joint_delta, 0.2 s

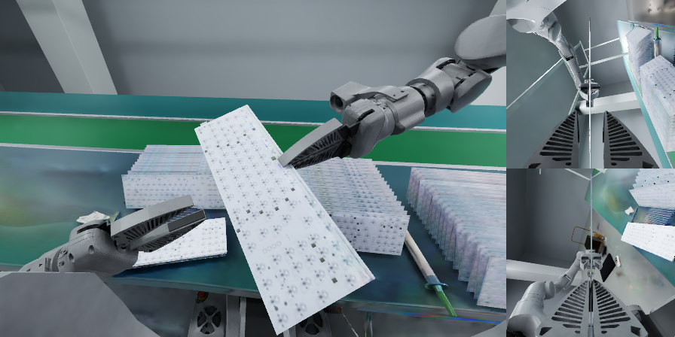R joints 48 -66 -140 -108 120 -61 55, 49 -31 376, -33 90 -29, 33 -18 -93, 3. L joints 145 44 -36 -125 78 -53 58, -13 126 322, 35 -89 28, 33 -17 -93, 44. Base. Camera -235 26 568, 81 0 -59, 0 -100 0

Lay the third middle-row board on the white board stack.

R500500500500500500500497 L483506521483471508455495 B500500500
